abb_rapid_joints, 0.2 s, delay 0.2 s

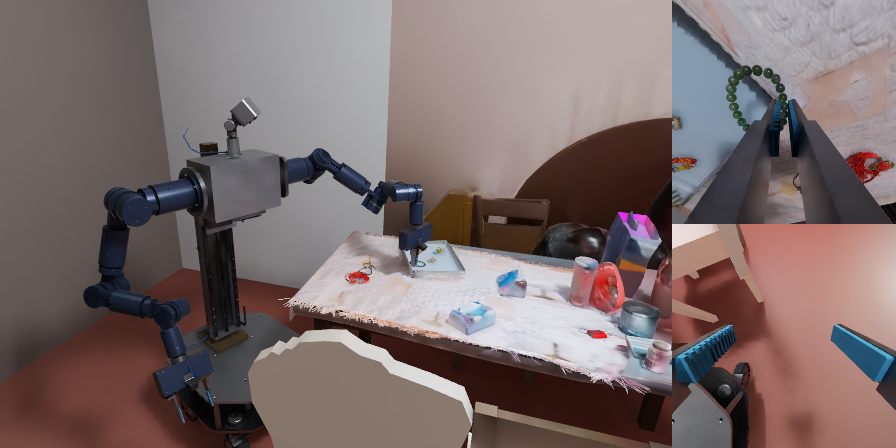R joints 88 -74 58 95 -4 -63 -144, 421 -420 -142, 46 0 -89, 1 -100 1, 92. L joints -132 -52 133 -91 -52 100 -31, 539 519 75, 1 2 -100, -3 -100 -2, 7. Torso joints 526. Base. Head 46 52. Camera 1467 -876 847, -66 67 -34, 71 70 0
T_ROB_R: MoveAbsJ [88.0,-74.3,58.3,95.2,-3.8,-62.6,-144.0], vmax, fine, tool0;
T_ROB_R: g_MoveTo 91.5;
T_ROB_L: MoveAbsJ [-131.8,-51.5,132.9,-90.6,-52.3,100.3,-31.5], vmax, fine, tool0;
T_ROB_L: g_MoveTo 7.3;
Set_torso [525.8];
Set_base [0.0,0.0,0.0];
Set_head [45.9,51.5];

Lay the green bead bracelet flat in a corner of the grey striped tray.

T_ROB_L: MoveAbsJ [-139.4,-50.0,132.4,-66.7,-53.7,92.6,8.3], vmax, fine, tool0;
T_ROB_L: g_MoveTo 0.0;
Set_head [45.8,51.5];
